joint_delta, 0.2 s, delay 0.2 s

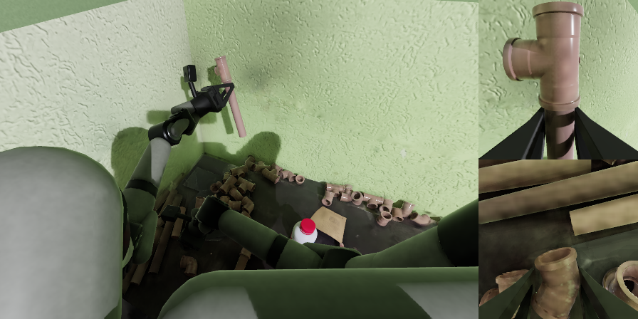R joints 0 -10 -56 -80 -29 60 -41, 358 225 37, -5 48 -88, 95 -24 -18, 41. L joints -15 18 -5 -91 49 16 -38, 687 89 383, 65 -73 20, -73 -54 42, 25. Torso joints 706. Base. Camera 65 58 694, 70 0 -71, -1 -100 -1

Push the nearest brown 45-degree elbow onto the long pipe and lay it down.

R488551502366532543487459 L500506500494502505500475 B500500500
